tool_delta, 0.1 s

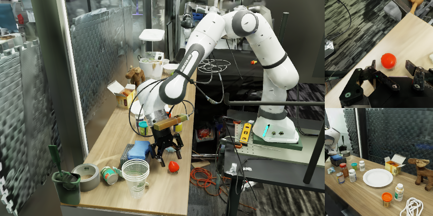R 39 730 880, 33 83 -46, -82 1 -57, 74. Camera 769, 0 48 88, 100 0 0

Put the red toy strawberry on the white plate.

R497499514498498500500
